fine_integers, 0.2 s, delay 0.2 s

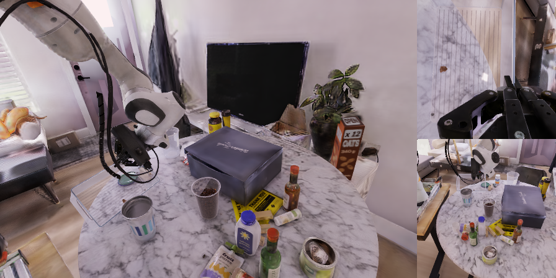R 409 265 180, -47 61 -64, -7 70 71, 4. Camera 160 -411 579, 66 59 -47, 62 -78 -9
40930,26508,17984,3464,-24861,-10238,386

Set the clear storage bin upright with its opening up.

40292,29206,17418,2022,-26593,-3701,22
